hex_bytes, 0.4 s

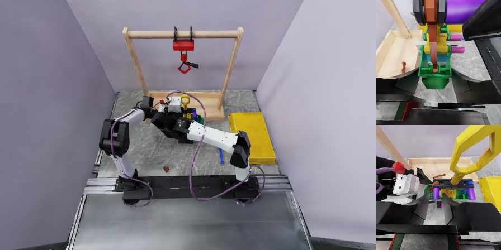R -63 688 489, 4 35 94, 100 -1 -4, 37. L -82 808 527, 97 23 -4, -4 0 -100, 86. Camera 968, 0 85 53, 100 0 0

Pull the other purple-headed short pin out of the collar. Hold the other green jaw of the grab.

8008027FE7FD7F87EBFFF8008008008008008007B8
